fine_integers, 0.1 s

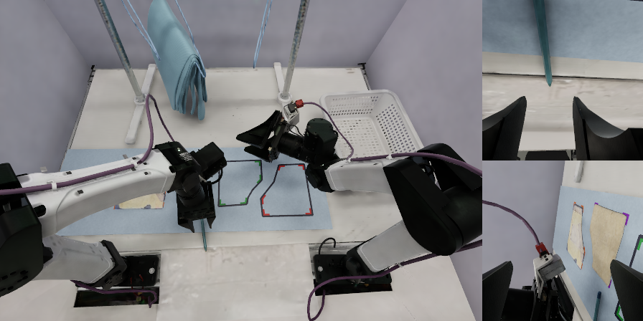R 315 -26 149, 48 86 -15, 16 -26 -95, 90. L 111 95 67, -14 -7 -99, 17 -98 4, 41. Camera -10 7 692, 44 -3 -90, -1 -100 3
31532,-2579,14851,-17428,2129,-5726,9045,11092,9532,6744,30669,2645,-2287,4059

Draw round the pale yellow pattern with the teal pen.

31526,-2581,14837,-17437,2137,-5715,9120,8481,9324,5831,30608,2902,-5003,4052
